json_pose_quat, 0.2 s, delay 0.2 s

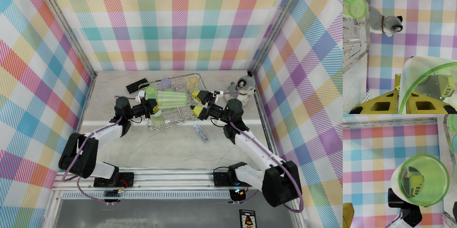R 293 -95 292, 51 86 -2, -4 0 -100, 91. L 318 63 238, 37 -93 -5, 6 -3 100, 5. Camera -161 -1 960, 50 1 -86, 0 -100 -1
{"right": {"position": [0.293, -0.095, 0.292], "rotation": [0.676, -0.687, 0.201, -0.175], "gripper": 0.091}, "left": {"position": [0.318, 0.063, 0.238], "rotation": [0.680, 0.708, 0.154, 0.114], "gripper": 0.005}}

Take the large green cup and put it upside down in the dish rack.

{"right": {"position": [0.295, -0.095, 0.290], "rotation": [0.679, -0.687, 0.191, -0.176], "gripper": 0.092}, "left": {"position": [0.316, 0.060, 0.254], "rotation": [0.693, 0.699, 0.132, 0.118], "gripper": 0.000}}
